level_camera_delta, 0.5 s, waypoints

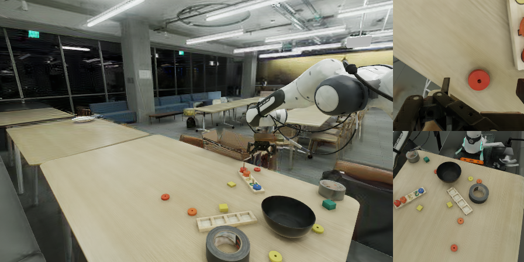R 344 439 968, -2 100 0, -99 -2 13, 79. Camera 508, 0 26 96, 100 1 0

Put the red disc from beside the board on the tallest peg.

R497555523500509498499
